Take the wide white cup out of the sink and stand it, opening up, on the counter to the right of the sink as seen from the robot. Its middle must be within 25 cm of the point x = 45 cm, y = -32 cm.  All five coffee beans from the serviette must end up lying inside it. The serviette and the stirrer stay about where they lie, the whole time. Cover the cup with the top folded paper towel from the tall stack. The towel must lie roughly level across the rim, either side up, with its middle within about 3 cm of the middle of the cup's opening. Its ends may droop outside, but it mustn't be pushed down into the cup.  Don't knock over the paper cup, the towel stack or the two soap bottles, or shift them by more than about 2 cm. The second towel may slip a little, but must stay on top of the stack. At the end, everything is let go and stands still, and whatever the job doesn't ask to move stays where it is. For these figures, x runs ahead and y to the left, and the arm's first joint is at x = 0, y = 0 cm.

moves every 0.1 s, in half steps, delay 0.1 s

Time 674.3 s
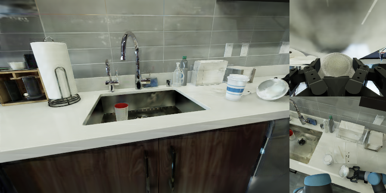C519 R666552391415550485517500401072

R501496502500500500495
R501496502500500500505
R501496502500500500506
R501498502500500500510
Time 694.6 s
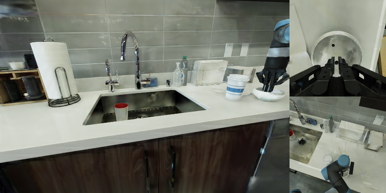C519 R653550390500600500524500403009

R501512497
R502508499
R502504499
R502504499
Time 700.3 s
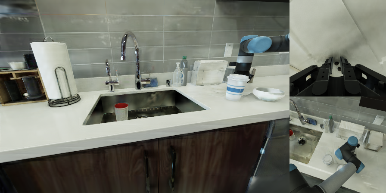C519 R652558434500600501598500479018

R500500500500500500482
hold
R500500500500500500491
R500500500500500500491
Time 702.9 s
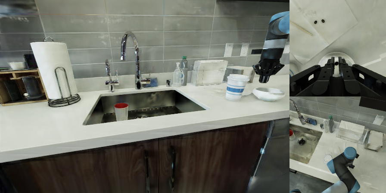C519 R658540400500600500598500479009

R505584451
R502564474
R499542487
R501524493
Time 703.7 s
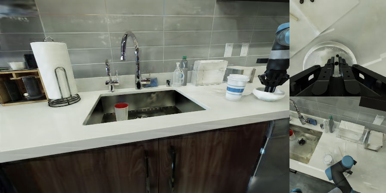C519 R659552392500600501598500479009

hold
hold
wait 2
R498498501500500500514
R498498501500500500509
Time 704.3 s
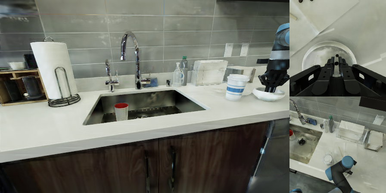C519 R659552392500600501598500479009

R498498501500500500509
R498498501500500500509
R498474501
R498450501
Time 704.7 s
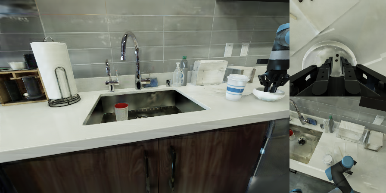C519 R659552392500600500598500479018

R496426518500514500500
R493408533500528500500
R485422568500552500500
R478440597500570500500
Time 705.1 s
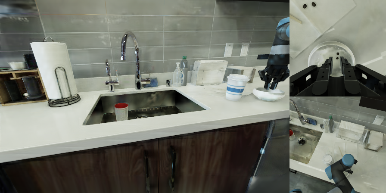C519 R659545393500600500597500474018

R472466623500588500500
R468484641500600500500
R467506644500602500500
R468524641500600500500
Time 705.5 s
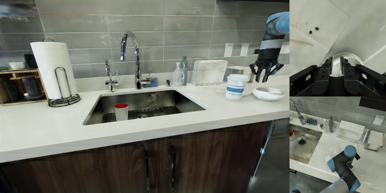C519 R656539406500600500582500443018

R472548623500582500500
R474568606500566500500
R481574581500544500500
R485576561500526500500
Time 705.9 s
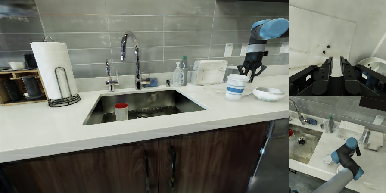C519 R652544421500600500557500418018

R492556539500514500500
R495538523502506499500
R498522513
R499512507
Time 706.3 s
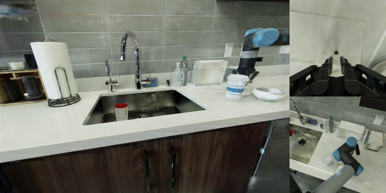C519 R651551427500600500550500413018

R499508503
R498506501
R498504501
hold
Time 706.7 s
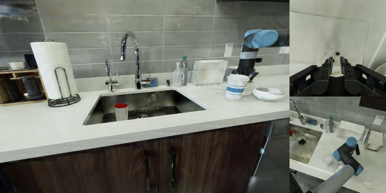C519 R651552428500600501550501413018

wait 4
R510510501
R520520503
R521528505
R521530505
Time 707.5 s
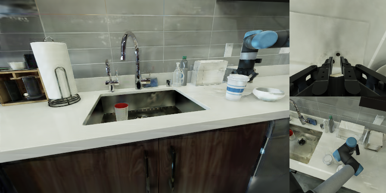C519 R651553428500600501550501413018

R515526503
R513522502
R509516500
R507510501
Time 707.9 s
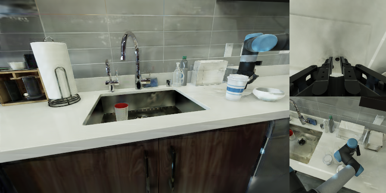C519 R653556428500600501550500413018

R504506500
R504504500
R504502500
R504502500
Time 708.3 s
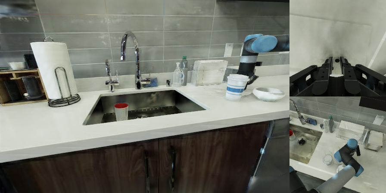C519 R653557428500600501550500413018

R504502500
hold
R502500499500500500482
R500500500500500500482
R500500500500500500482
hold
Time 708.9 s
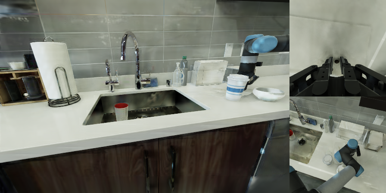C519 R654558428500600501550501413013

R500500500498500501491
R500500500498500501491
R498500501498500501491
R498498501
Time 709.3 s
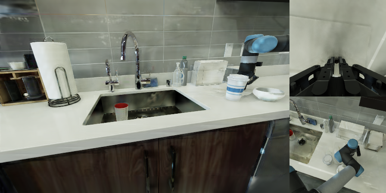C519 R654558428500600500550500413010

hold
hold
hold
hold
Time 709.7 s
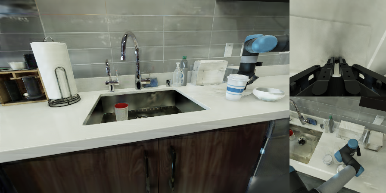C519 R654558428500600500550500413010

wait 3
R500474500
R500450500
R500412488
R501382477
R505384435
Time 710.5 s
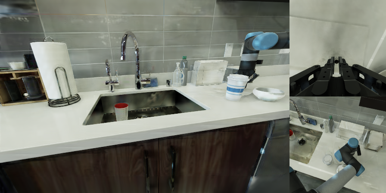C519 R654553428500600500550500413010

R508396398
R512426352
R513454317
R515484304
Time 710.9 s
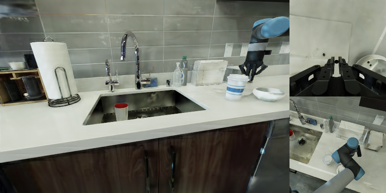C519 R655540418500600500550500413010

R515504302
R511540338
R508568377
R505580422
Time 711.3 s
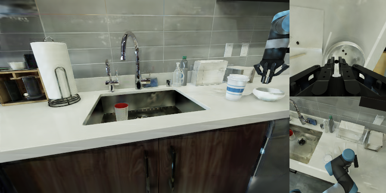C519 R656540396500600500550500413010

R502584453
R502564474
R501544486
R502526492
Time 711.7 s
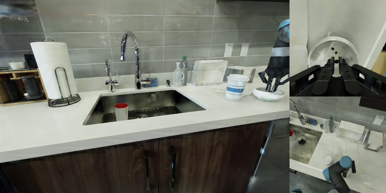C519 R657549389500600500550500413010

R502514495
R501508497
R501504497
hold
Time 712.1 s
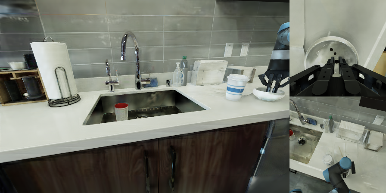C519 R657552388500600500550500413010

hold
hold
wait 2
R500498500500500500514
R500498500502500499509
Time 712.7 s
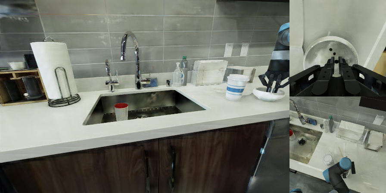C519 R657552388500600500550500413010

R500498500502500499509
R500496500502500499509
R500476500
R500454500
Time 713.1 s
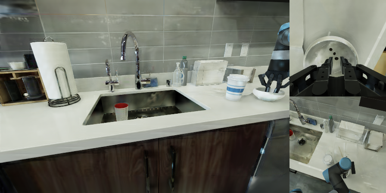C519 R657552388500600500550500413019

R495430516
R492410532500498500500
R480422575500496500500
R466440612500494500500
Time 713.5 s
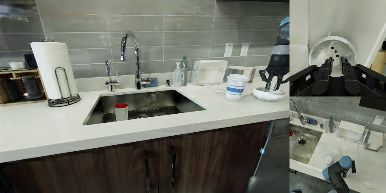C519 R656545389500600500550500413019

R456464648500492500500
R447484673500490500500
R447510673500490500500
R448528668500492500500
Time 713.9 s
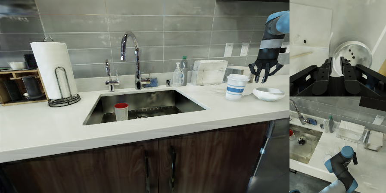C519 R652539405500600501552501415019

R455552639500492500500
R464570613
R475576582
R482574558
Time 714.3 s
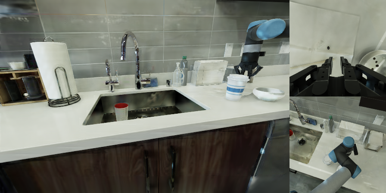C519 R647544422500600501555501416019

R488556536
R492538523
R493522513
R495512507
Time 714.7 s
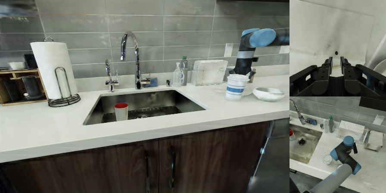C519 R646551427500600501556501417019

R496506505
R497504504
R497504504
hold
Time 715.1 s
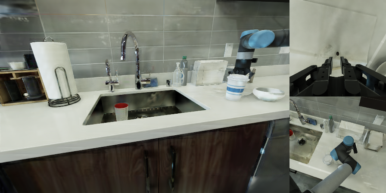C519 R645552428500600501556501417019

hold
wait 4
R514508504
R528518510
R531526510
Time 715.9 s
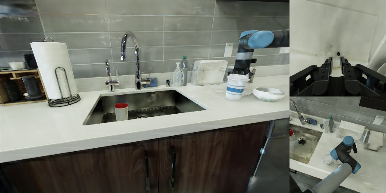C519 R645553428500600501556501417019

R534530511
R524526507
R516522505
R511516503
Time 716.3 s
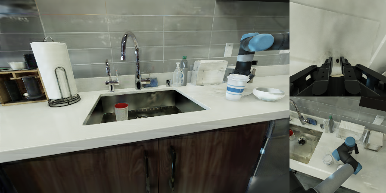C519 R648556429500600501556501417019

R507512501
R504508500
R504506498
R503506496
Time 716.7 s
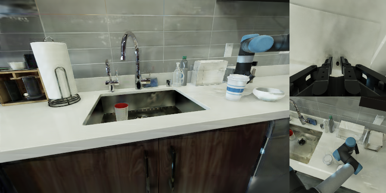C519 R649557430500600501556501417019

R503504496
R503504496
R503504496
R501502497498500501482
R500502500498500501482
R500500500500500500482
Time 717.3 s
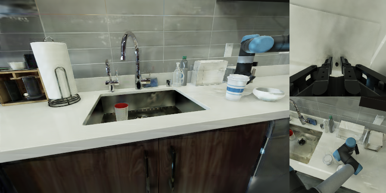C519 R650558430500600501556501417018

hold
R500500500500500500494
R500500500500500500494
R500500500500500500494
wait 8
R500474500
R500450500
R501412490
